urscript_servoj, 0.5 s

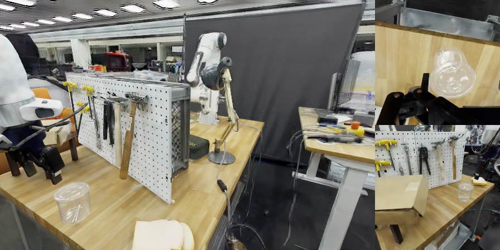R joints 8 -17 3 -173 4 165 -4, 336 60 180, 13 3 -99, -18 98 0, 88. Camera 149 -464 469, 84 46 -30, 49 -87 2
servoj([0.1477, -0.2902, 0.0461, -3.0241, 0.0639, 2.8744, -0.0757])
rq_move(0)

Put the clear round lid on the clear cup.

halt
